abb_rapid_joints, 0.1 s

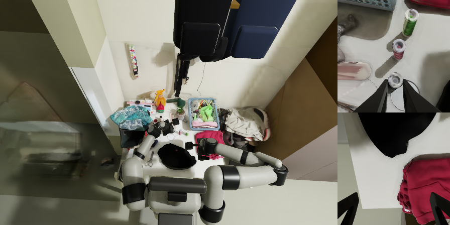R joints -55 72 -75 -142 -6 58 -58, 301 -181 148, -1 0 -100, 100 -2 -1, 89. L joints -5 16 -23 -111 -34 40 -71, 496 -9 65, 17 -60 -78, -97 -24 -3, 19. Camera -140 40 1215, 57 -1 -82, 2 -100 3
T_ROB_R: MoveAbsJ [-54.7,72.3,-74.6,-141.5,-6.0,58.4,-57.8], vmax, fine, tool0;
T_ROB_R: g_MoveTo 89.3;
T_ROB_L: MoveAbsJ [-5.4,16.3,-22.8,-110.7,-33.6,40.3,-71.0], vmax, fine, tool0;
T_ROB_L: g_MoveTo 18.7;

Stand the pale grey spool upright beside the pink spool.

T_ROB_L: MoveAbsJ [-0.1,12.9,-18.0,-112.2,-30.4,42.3,-67.4], vmax, fine, tool0;
T_ROB_L: g_MoveTo 13.5;
